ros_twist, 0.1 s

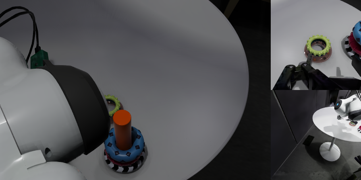R 580 -81 76, -7 -81 -58, -99 10 -2, 82. Camera 11 -14 950, 55 -19 -81, -33 -94 0

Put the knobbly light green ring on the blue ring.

twist: {linear: {x: 0.026, y: -0.018, z: -0.020}, angular: {x: 0.00, y: 0.00, z: -0.04}}
gripper: {position: 0.082}
